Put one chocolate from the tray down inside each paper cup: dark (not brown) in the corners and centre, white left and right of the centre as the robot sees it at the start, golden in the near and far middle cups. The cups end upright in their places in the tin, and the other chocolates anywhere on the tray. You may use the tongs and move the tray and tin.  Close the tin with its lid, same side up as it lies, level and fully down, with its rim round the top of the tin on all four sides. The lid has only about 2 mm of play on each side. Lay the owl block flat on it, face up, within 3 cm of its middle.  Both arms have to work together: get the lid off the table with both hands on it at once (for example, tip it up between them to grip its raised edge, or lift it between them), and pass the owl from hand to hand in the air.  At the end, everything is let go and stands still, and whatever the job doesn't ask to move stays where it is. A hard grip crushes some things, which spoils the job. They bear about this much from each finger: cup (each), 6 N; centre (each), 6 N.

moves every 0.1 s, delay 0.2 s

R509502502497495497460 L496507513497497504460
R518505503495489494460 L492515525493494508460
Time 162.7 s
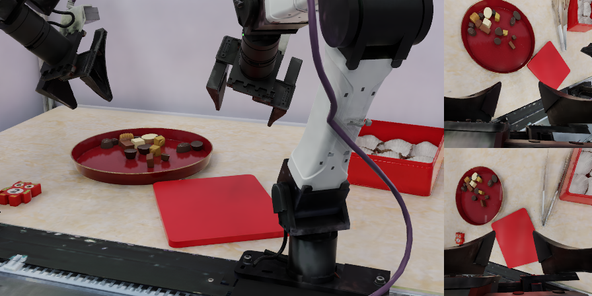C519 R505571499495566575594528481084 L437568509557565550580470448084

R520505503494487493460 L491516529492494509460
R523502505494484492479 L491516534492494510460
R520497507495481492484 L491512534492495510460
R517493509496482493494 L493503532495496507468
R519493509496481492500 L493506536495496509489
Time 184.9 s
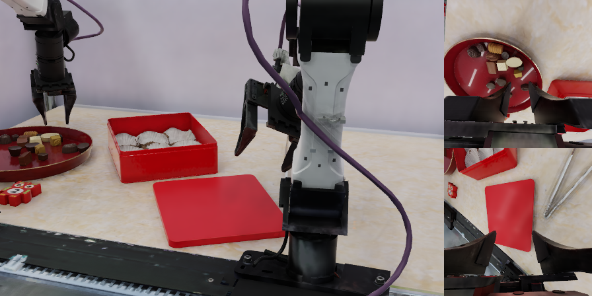C519 R511587484455572552589542518086 L399597572490595529594500533042

R496491506506501503500
R497492506506501503500
R497492506506500503500
R497492506506500502500
R498493506505500502500
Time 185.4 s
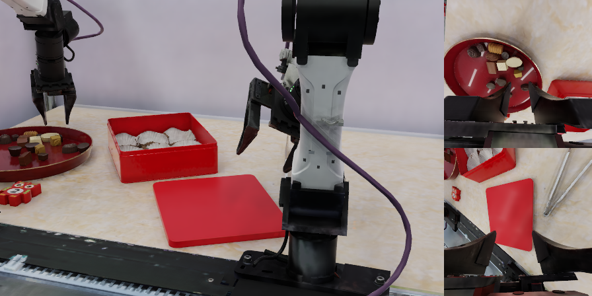C519 R511586484454571553588545517086 L399597572490595529594500533042

R499495505504500501500
R499498503
hold
hold
hold
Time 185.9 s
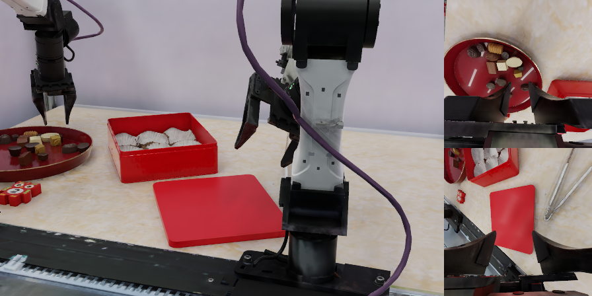C519 R511585486453567556587545519086 L399597572490595529594500533042

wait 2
L500506500
L499513500
L500517500
L501518503
L502518505
L501519506
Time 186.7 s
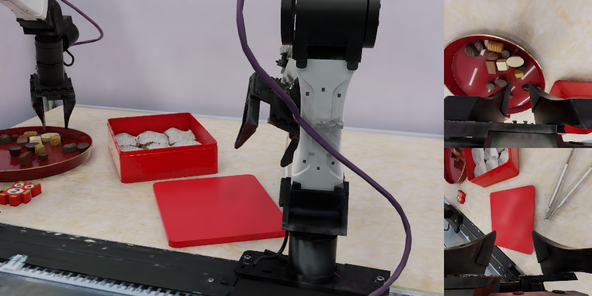C519 R511585486453567557587545519086 L399601570489595528594501533042

L501522505
L501523505
L502518506
L502512505
L502508505
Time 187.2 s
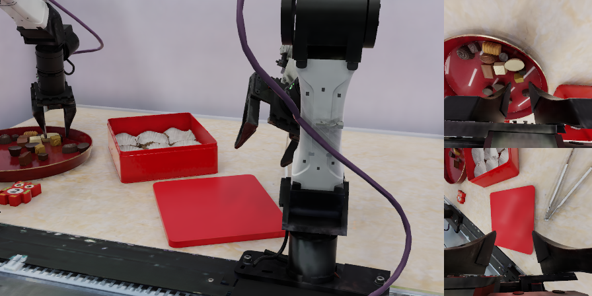C519 R511585486453567557587545519086 L399606570489595528594501533042

L501506504
L501506503
L501506503
L500506502499500500464
L500505501499500500464
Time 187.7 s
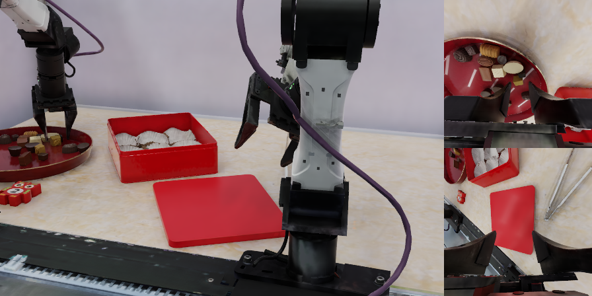C519 R511585486453567557587545519086 L399607571490595529594500533037

L500502501500500500476
L501500501500500500486
L501501501500500500486
L500500501500500500486
L500478501
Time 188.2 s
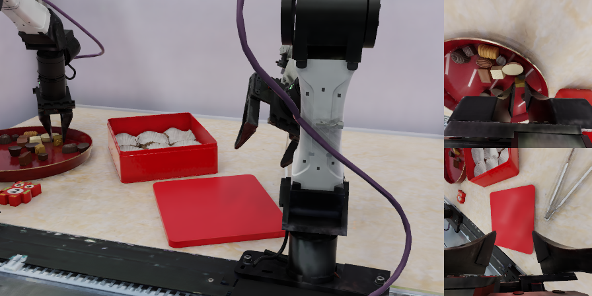C519 R511585486452568556587545519086 L399608571490595529594500533021

L500455501
L509436496
L516425490
L526439476
L534453467
L536466464
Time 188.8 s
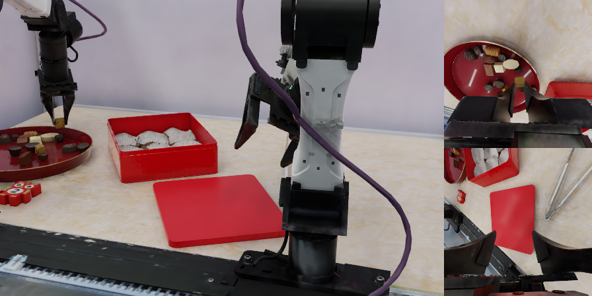C519 R511585486452568556587545519086 L405593571491595529595500531021

L523475474
L520481476501497501490
L520483476502496501490
L526483472502496502490
L520482477503497501490
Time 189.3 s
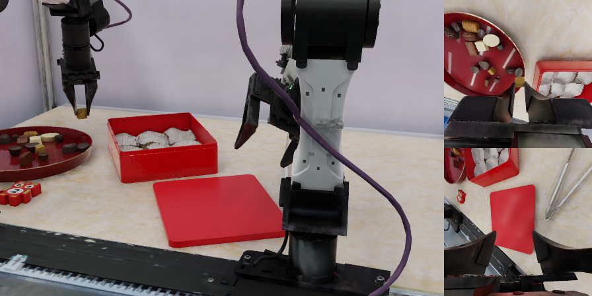C519 R511585486452568556587545519086 L418590563491596527595500530021

L524481477503497501490
L522482477503496501490
L526482475503495501490
L518482480503496501490
L522482479503497500490
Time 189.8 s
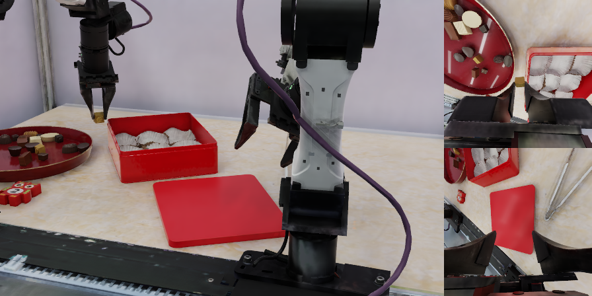C519 R511585486452568556587545519086 L429590556491596527596501529021

L523482480504496500490
L527482478504495501490
L521482484504496501490
L525482483503497501490
L523487483502496501490
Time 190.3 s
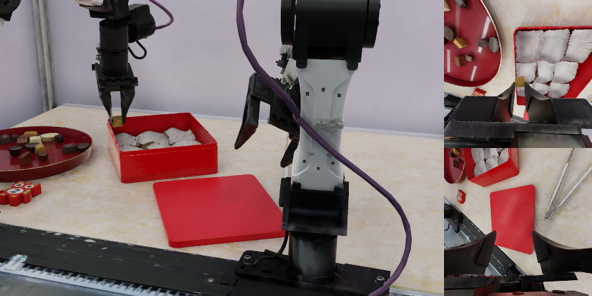C519 R511585486452568556587545519086 L442588547492596528596500528021

L526491480502495502490
L518494483501496503490
L522494480501497503490
L520492483501496503490
L520492485502495503490
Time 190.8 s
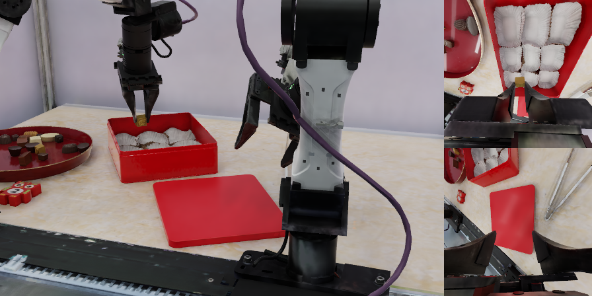C519 R511585486453568556587545519086 L455587540493596529596499527021

L517492485502496503490
L509493488501497503490
L502497492501497503490
L498500496502496503490
L498503497502496503490
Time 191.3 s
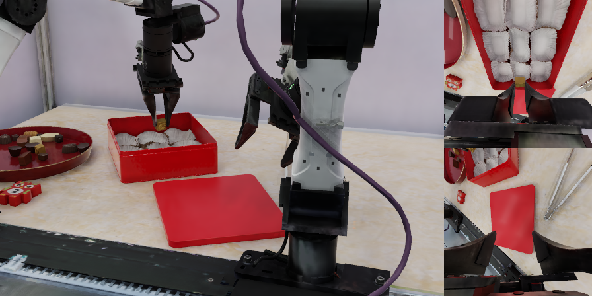C519 R511585486453568556587545519086 L464588534493596529596499528021

L498504498502497503490
L497506497502498503490
L498506496502498503490
L498506497502498502490
L499505497502498502490
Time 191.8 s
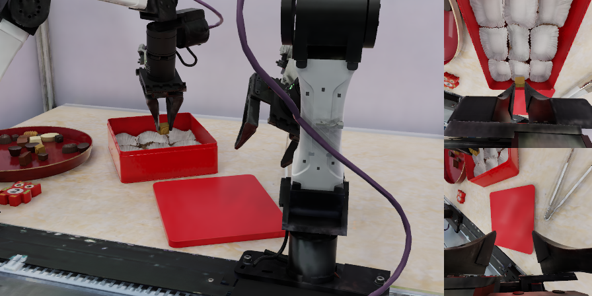C519 R511585486453568556587545519086 L465590533492596528596499529021

L497504499502498502490
L496502499502499503490
L495500500502499503490
L494499500502499503490
L494498500502499503490
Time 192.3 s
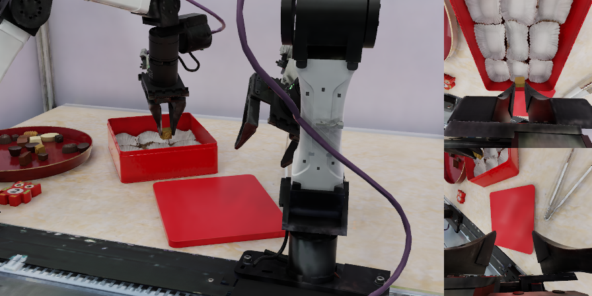C519 R511585486453568556587545519086 L466592533492596529596499530021

L494498500502498503490
L494498499501499502490
L495498499
L496498499
L498497500
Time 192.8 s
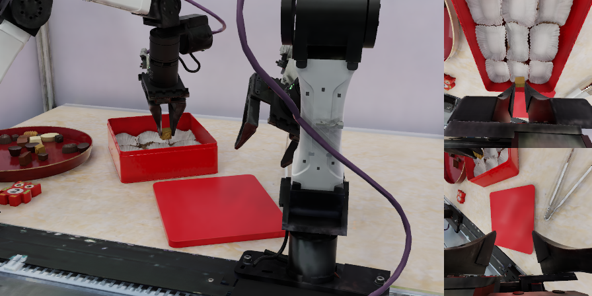C519 R511585486453568556587545519086 L465592533490595530595500530021

L498496500
L499496499
L499496499
L499496499
L499496500
L500497500
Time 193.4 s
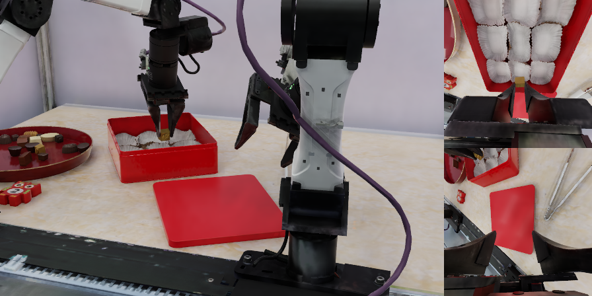C519 R511585486453568556587545519086 L465592533490595530595501530021

L500497500
L500497500
L501496500
L501496501
L502497500
L501498501
hold
